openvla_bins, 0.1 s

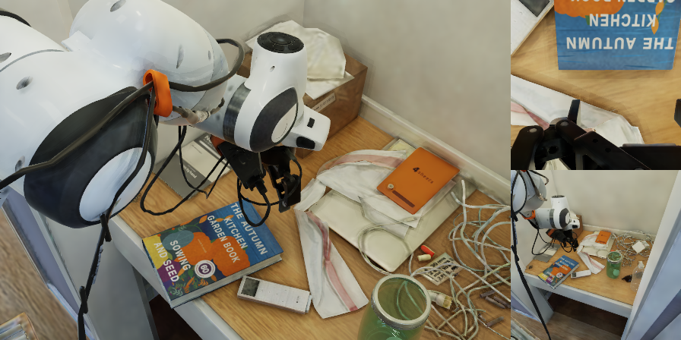R 31 44 1044, -1 67 74, -47 -66 59, 88. Camera 915, 0 -68 -74

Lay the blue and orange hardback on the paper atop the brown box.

128 128 128 128 128 128 255
